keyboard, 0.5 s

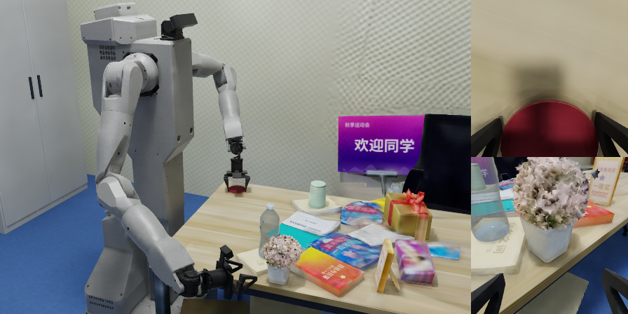R 36 871 1279, 85 14 50, 51 -1 -86, 89. L 7 931 2081, 1 98 -21, -100 1 0, 82. Camera 948, 0 34 94, 100 0 0

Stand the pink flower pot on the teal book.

L> a2 f2 s1 i1 j1 z8
